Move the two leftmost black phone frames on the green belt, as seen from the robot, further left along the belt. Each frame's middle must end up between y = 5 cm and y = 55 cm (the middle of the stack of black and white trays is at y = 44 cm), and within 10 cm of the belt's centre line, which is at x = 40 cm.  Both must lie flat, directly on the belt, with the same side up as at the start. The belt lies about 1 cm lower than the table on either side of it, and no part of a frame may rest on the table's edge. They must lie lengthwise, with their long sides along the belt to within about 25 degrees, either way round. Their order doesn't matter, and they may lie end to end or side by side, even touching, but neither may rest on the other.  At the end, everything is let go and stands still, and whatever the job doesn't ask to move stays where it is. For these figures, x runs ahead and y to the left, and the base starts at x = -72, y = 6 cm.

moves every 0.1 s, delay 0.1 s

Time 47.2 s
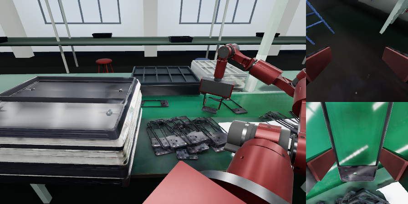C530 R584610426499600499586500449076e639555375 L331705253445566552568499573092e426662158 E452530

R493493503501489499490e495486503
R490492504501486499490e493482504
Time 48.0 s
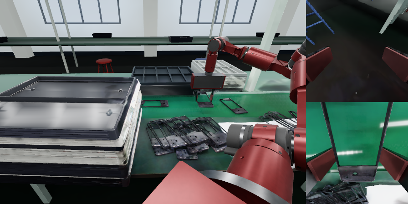C530 R571603430501600503600499502076e630537379 L331705253445566552568499573092e426662158 E452530

R467493503501471498490e473471509
R464495502500470498490e471472509
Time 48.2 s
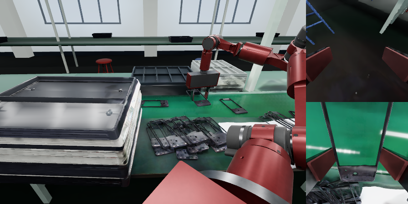C530 R564601431502600505597497524076e625530381 L331705253445566552568499573092e426662158 E452530

R462497500499470498490e468474510
R460499498499470498490e465476510
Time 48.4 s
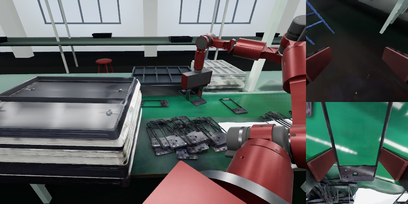C530 R557600431502600505589496546076e618524383 L331705253445566552568499573092e426662158 E452530

R459502496499471498490e465478509
R458505494499471499490e463481508
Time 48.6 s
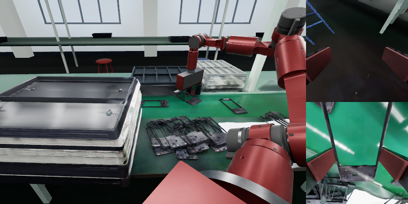C530 R548600431502600504576495565076e611519385 L331705253445566552568499573092e426662158 E452530

R458507493499471499490e464484508
R460508492499473499490e463487508
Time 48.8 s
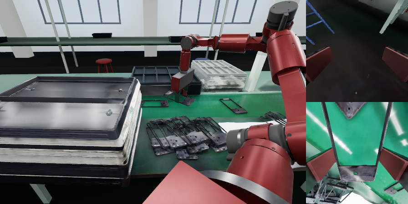C530 R538601429502600504559496581076e603515386 L331705253445566552568499573092e426662158 E452530

R462510491498475499490e464489507
R465511490498477499490e466492506
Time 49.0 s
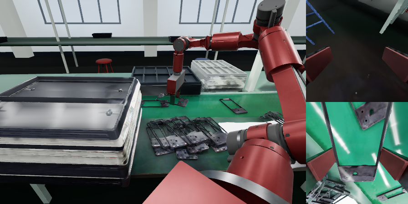C530 R530603428502600503541496591076e595513388 L331705253445566552568499573092e426662158 E452530

R468511489498479500490e469494505
R471511490498482500490e473495504
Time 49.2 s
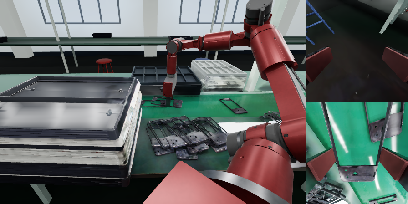C530 R522605426501600502524498597076e588511389 L331705253445566552568499573092e426662158 E452530

R476510491499485500490e476497503
R481508492499488500490e482498502
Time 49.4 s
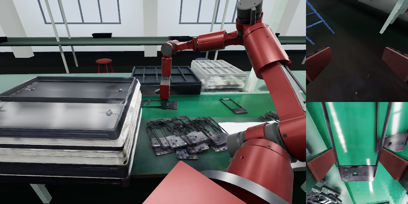C530 R516607424501600501511499599076e583510390 L331705252445566552568499573092e426662158 E452530

R486506494499491500490e486499502
R492503496499495500490e492500501
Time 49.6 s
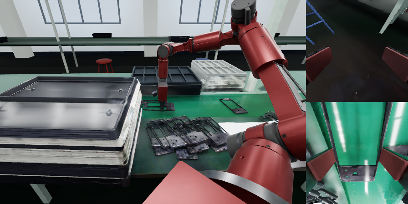C530 R513609422501600500503500600076e579510390 L331705253445566552568499573092e426662158 E452530

R498501499e497500500
hold
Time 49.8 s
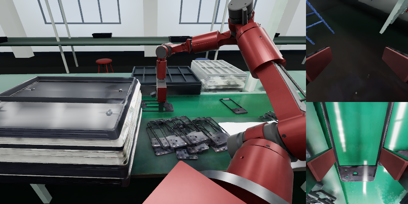C530 R511610421501600500500500600076e578510390 L331705253445566552568499573092e426662158 E452530

hold
hold
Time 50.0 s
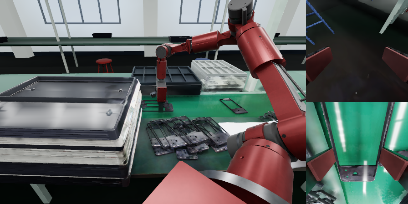C530 R511610421501600500500500600076e577510390 L331705253445566552568499573092e426662158 E452530

hold
R499506500
R498512500
R499509500
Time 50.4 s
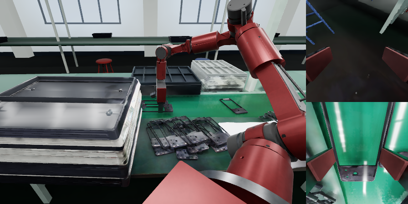C530 R511611421500600500500500600076e577510391 L331705253445566552568499573092e426662158 E452530

R500509500
R500510500
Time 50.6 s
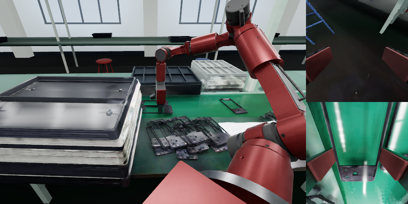C530 R510613421501600499499501600076e576511391 L331705253445566552568499573092e426662158 E452530

R500511500
R500508500
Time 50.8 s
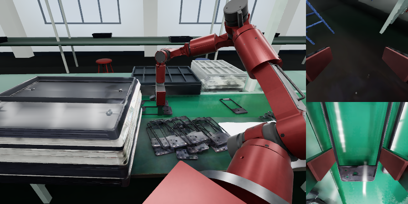C530 R510615421501600500499500600076e576512392 L331705253445566552568499573092e426662158 E452530

R501505500
R501504500
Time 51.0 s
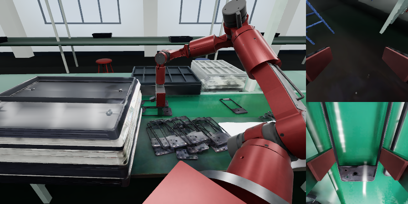C530 R510617421501600500499500600076e576512392 L331705253445566552568499573092e426662158 E452530

R500503500501500500516
R500501500501500500516
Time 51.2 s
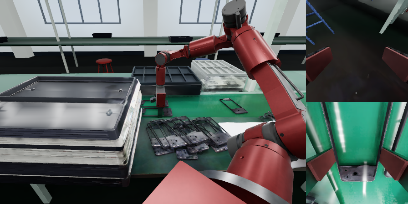C530 R510618421501600500499500600082e576513392 L331705253445566552568499573092e426662158 E452530

R500500500500500500505
hold
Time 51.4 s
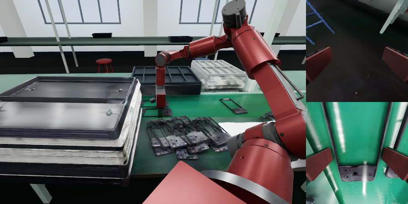C530 R510618421501600500499500600092e576513392 L331705253445566552568499573092e426662158 E452530

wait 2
R500494500
R500488500
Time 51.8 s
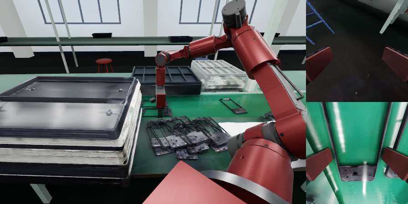C530 R511618421501600500499500600092e576512392 L331705253445566552568499573092e426662158 E452530

R500486500
R500486500
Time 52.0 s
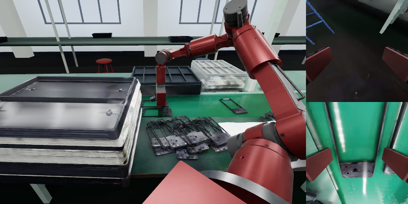C530 R511615421501600500500500600092e576512392 L331705253445566552568499573092e426662158 E452530

R500486500
R500490500
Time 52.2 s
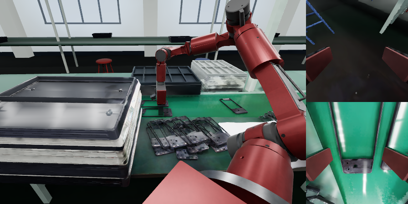C530 R511613421501600500500500600092e577511391 L331705252445566552568499573092e426662158 E452530

R499496500
hold
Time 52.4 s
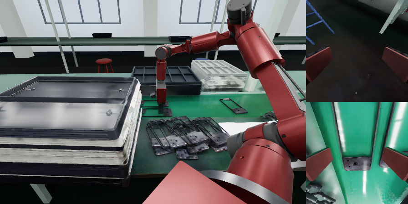C530 R511611422501600500500500600092e577510391 L331705252445566552568499573092e426662158 E452530

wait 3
R499493504e498498499
R497476514500501499500e492494497
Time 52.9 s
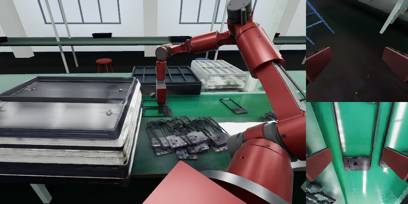C530 R511610422501600500500500600092e576510390 L331705252445566552568499573092e426662158 E452530

R494459522e486490494
R491449524e484488493
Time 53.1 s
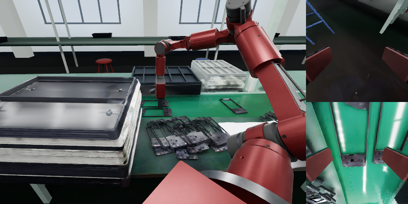C530 R510603426502600500500500600092e575508390 L331705253445566552568499573092e426662158 E452530

R491451517e484489493
R494467509500499501500e490492495
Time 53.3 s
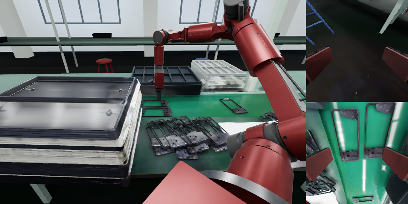C530 R508593430502600500501500600092e571506388 L331705252445566552568499573092e426662158 E452530

R497487503e496497498
R499498501
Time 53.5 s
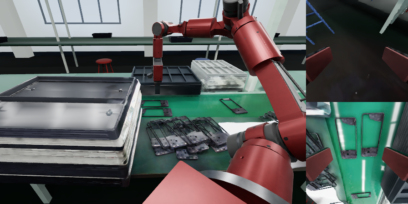C530 R507586432501600500500500600092e570504387 L331705252445566552568499573092e426662158 E452530

hold
hold
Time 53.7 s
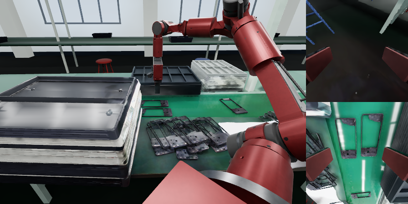C530 R507586432500600500499500600092e569504387 L331705252445566552568499573092e426662158 E452530

hold
hold
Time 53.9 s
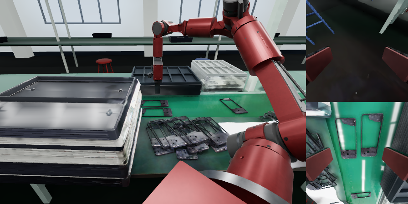C530 R507586432500600500499500600092e569504387 L331705252445566552568499573092e426662158 E452530

hold
hold
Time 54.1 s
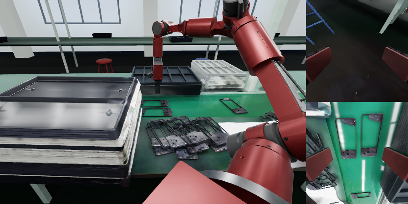C530 R507586432500600500499500600092e569504387 L331705252445566552568499573092e426662158 E452530

hold
hold
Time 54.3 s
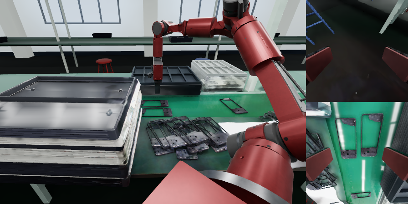C530 R507586432500600500499500600092e569504387 L331705252445566552568499573092e426662158 E452530

hold
hold
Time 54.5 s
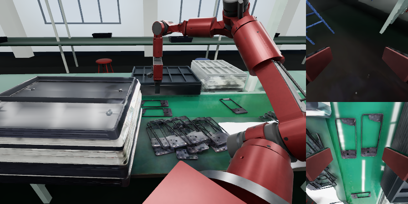C530 R507586432500600500499500600092e569504387 L331705252445566552568499573092e426662158 E452530

hold
hold
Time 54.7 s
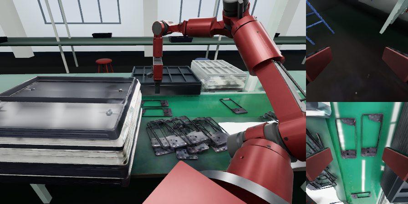C530 R507586432500600500499500600092e569504387 L331705252445566552568499573092e426662158 E452530

done
